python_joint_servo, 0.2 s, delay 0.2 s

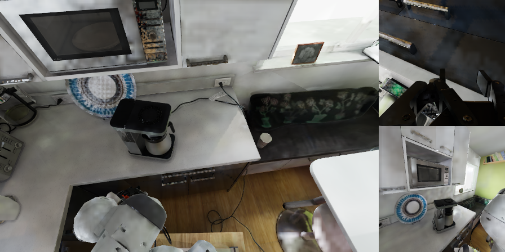R joints 50 17 10 -140 -76 125 114, 358 307 -23, 67 -36 -65, 3 89 -46, 50. Camera 110 -3 1000, 55 0 -84, 0 -100 0
arm.servo_j([0.868, 0.294, 0.170, -2.440, -1.331, 2.176, 1.989])
arm.gripper.move(0.050)

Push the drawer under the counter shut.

arm.servo_j([0.868, 0.285, 0.173, -2.450, -1.325, 2.178, 1.988])
